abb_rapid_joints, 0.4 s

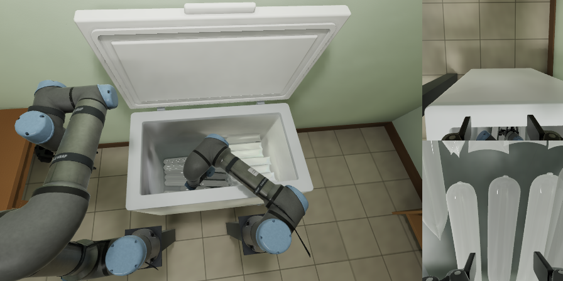R joints -47 -191 -78 -19 82 -41, 443 -83 118, -12 -30 -95, 99 -12 -9, 64. L joints 93 -79 95 74 90 92, 351 409 910, 0 0 -100, 100 0 0, 64. Camera 78 1 1688, 38 -9 -92, -11 -99 5
T_ROB_R: MoveAbsJ [-47.5,-190.5,-77.9,-18.7,82.0,-40.6], vmax, fine, tool0;
T_ROB_R: g_MoveTo 64.2;
T_ROB_L: MoveAbsJ [92.6,-79.1,95.4,73.8,90.2,92.3], vmax, fine, tool0;
T_ROB_L: g_MoveTo 64.4;

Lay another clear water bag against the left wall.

T_ROB_R: MoveAbsJ [-51.8,-193.7,-75.3,-16.9,103.9,-45.4], vmax, fine, tool0;
T_ROB_R: g_MoveTo 64.0;
T_ROB_L: g_MoveTo 63.8;
